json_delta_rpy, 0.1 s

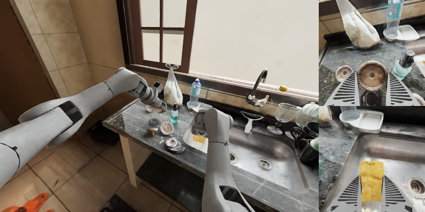R 641 -236 -13, 56 -23 -80, -37 -93 1, 60. L 766 15 109, 60 -32 -73, -60 -78 -15, 82. Base. Camera 51 23 583, 84 0 -55, 0 -100 0

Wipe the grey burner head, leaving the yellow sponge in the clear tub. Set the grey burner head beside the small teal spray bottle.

{"right": {"position": {"x": 1.9, "y": -0.6, "z": -1.4}, "rotation": {"roll": 0.8, "pitch": 0.7, "yaw": -0.6}, "grip": 0.42}, "left": {"position": {"x": 4.2, "y": 0.1, "z": -2.1}, "rotation": {"roll": 0.9, "pitch": 0.0, "yaw": -0.5}, "grip": 0.60}}
